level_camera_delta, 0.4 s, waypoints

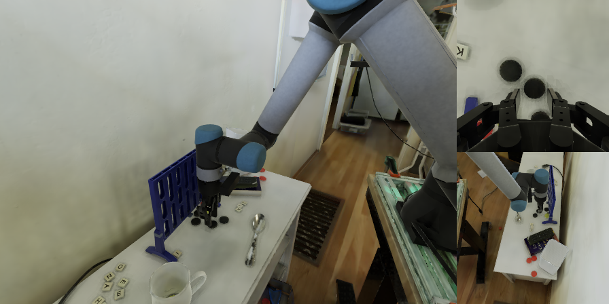R -49 492 564, 0 100 0, -37 0 -93, 37. Camera 525, 1 42 91, 100 -1 0

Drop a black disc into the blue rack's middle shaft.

R500512499500500500500
